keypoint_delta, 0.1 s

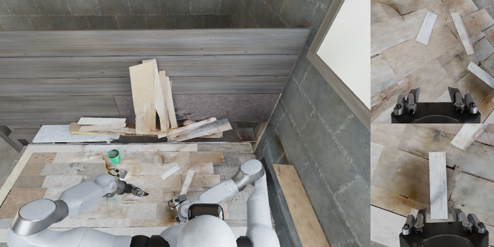R -13 1209 342, -7 98 18, 94 1 34, 49. L -248 1138 470, 50 84 20, 77 -33 -54, 59. Camera 1228, 0 74 67, 100 0 0

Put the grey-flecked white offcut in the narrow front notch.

R500504500496500498505500501 L500500500504499497497502502
